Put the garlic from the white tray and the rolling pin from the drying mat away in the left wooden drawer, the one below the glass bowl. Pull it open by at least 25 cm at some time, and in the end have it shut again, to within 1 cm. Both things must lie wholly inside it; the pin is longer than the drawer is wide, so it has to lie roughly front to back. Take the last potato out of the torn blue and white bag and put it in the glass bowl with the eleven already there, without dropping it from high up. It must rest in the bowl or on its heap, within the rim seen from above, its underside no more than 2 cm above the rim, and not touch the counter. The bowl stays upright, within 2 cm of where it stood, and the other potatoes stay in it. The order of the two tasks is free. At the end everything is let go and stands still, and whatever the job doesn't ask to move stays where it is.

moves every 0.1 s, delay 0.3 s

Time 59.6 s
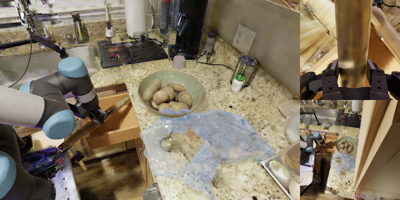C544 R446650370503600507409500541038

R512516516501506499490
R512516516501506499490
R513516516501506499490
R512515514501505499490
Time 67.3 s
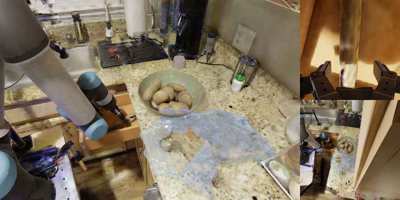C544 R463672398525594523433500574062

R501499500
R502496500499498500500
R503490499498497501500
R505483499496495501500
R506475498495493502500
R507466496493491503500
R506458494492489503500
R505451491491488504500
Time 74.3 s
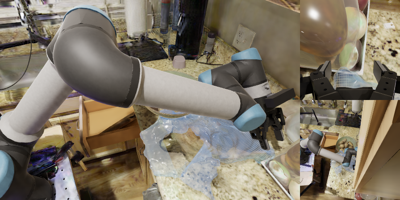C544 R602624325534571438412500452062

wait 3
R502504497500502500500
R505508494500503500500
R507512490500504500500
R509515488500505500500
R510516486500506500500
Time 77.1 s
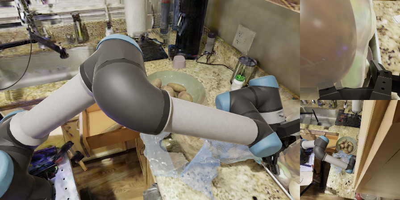C544 R612642313524571434406500465053

R501505500500500500460
R500504500500500501460
R500504500500500501460
R499503500
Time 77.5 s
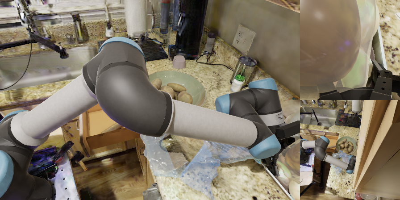C544 R613644313525570434406500465053

R499502500500500501460
R499502500500500500461
R499502500500500500462
R499502500500500500462
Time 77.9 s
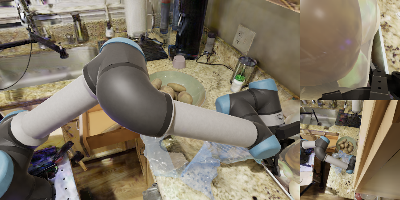C544 R613645313525571433406500465038

hold
hold
hold
hold
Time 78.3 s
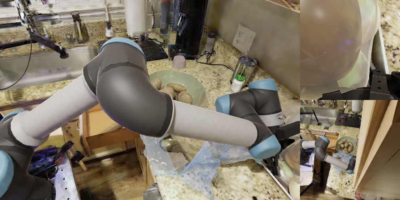C544 R614645313525570433406500466038

R499496501
R498490502
R498484503
R498484503
R498479504
R498475506
R498471507
R497469508
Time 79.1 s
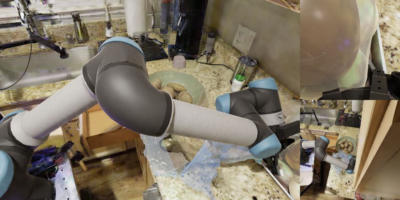C544 R613644313524571433406499466038

R497469508
R497469508
R496469509
R496468510
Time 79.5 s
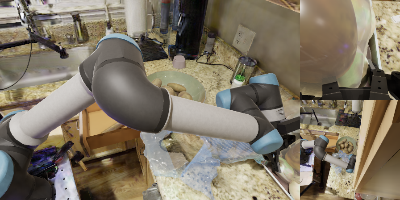C544 R612641314523571433406499466038

R495468510
R495467510
R494467510
R495471509
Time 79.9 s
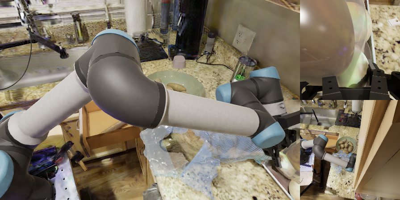C544 R611635316523571433406499466038

R495471509
R495471509
R495470510
R494469510
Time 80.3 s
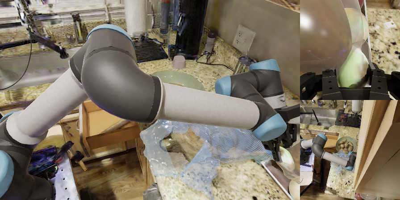C544 R609630318523571433406499466038

R494468510
R494468511
R495471509
R497477507
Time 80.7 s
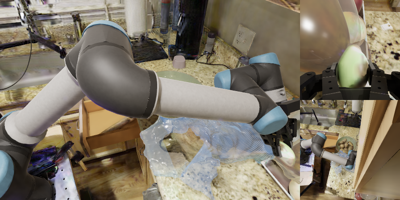C544 R608625320523571433406499466038

R498482504
R499485503
R500487502
R500488501
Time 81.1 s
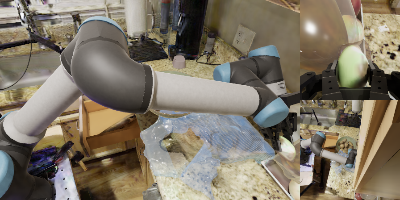C544 R607621322523571433406499466038

R500490501
R500493501
R500496500
hold
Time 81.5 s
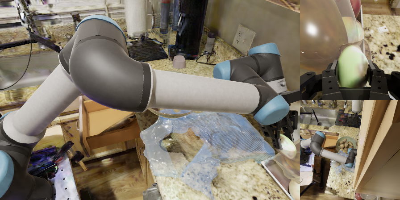C544 R606619322524571433406499466038

hold
hold
R500502500
R500502500
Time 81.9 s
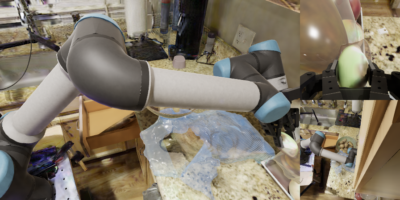C544 R606617323525570433406500466038

R500502500
R500502500
R500502500
R500502500
R500502500
R495501508501500500490
R481497530504499500490
R457491563508498499490
R425484598513497499490
R432484587512497499490
R401481608515497499490
R421485581512498500490
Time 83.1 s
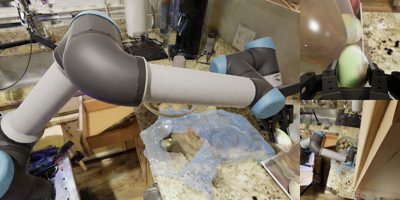C544 R604617326525572435406501465038

R385483600515498501490
R408486575512499501490
R367485591515499502490
R394489568512499502490
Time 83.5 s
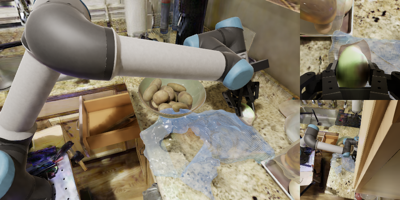C544 R583613352527579445407506463038

R352489578515500504490
R383492557511500504490
R343494560514501506490
R377496542510501505490
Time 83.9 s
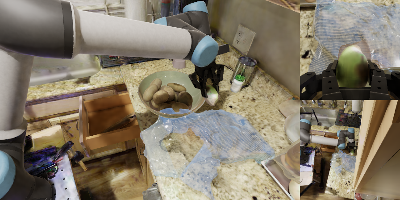C544 R556610372527585454408509463038

R342499540512502507490
R378499526509502506490
R350503520509503508490
R386503512507502506490
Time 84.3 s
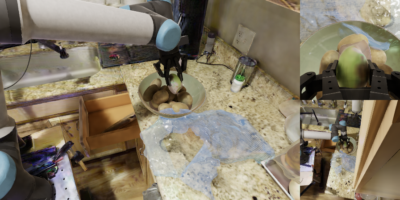C544 R523609387523590464407509464038

R366506505507503508490
R361508497506503509490
R389507495505503507490
R396508490504503507490
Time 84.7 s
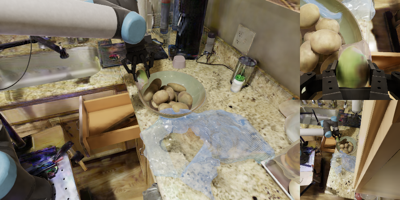C544 R491609392517594470406507467038

R421507489503502505490
R445505491502502504490
R465503493
R481502495
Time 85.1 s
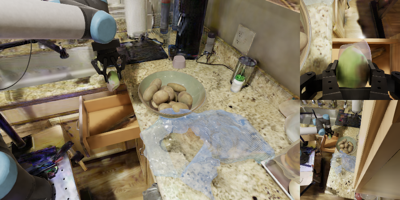C544 R465611392511596474405503469038

R490501497
R495500498
R497500498
R498500499
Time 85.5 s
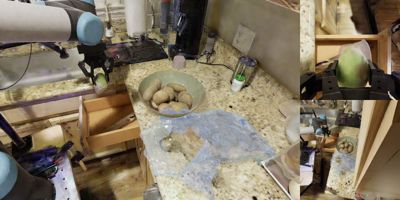C544 R453612390508597476404500470038

hold
hold
hold
hold
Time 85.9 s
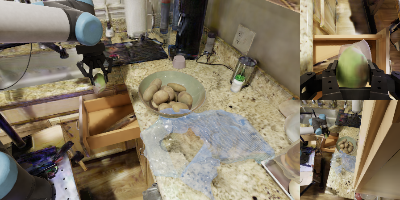C544 R452612389507597476404500471038

hold
R501505503
R502518510501501500490
R503539520502502500490
R503564530504503500490
R500587537506505501490
R496605540507506501490
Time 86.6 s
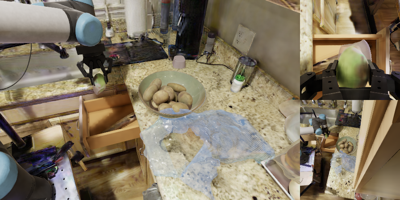C544 R452613390507597476404500471038

R490617539508506502490
R484621535508507502490
R479618528508506502490
R477608520508506502490
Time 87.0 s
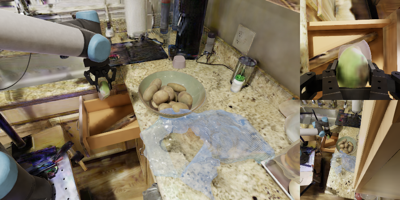C544 R452631398506598480403501474038

R477591513507505502490
R481568507505504502490
R486545503503503501490
R492527501
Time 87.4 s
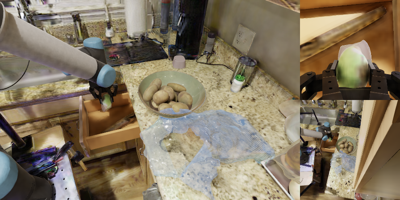C544 R448659406504599486402501479038

R495515500
R498508500
R499505500
R499503500
